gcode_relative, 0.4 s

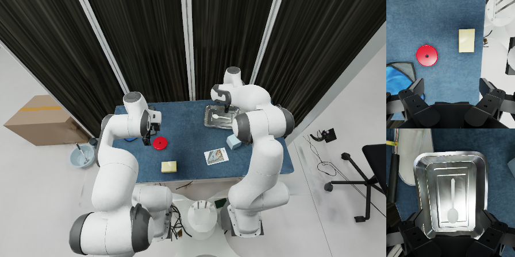R 619 -206 145, 1 -1 -100, -98 21 -1, 85. L 327 250 307, -2 -1 -100, -100 -1 2, 85. Camera -185 17 1268, 50 0 -87, -3 -100 -2

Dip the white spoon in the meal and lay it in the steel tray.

T1 G91 G1 X0.2 Y-0.2 Z-0.5 A0.0 B0.0 C0.0 S85.0
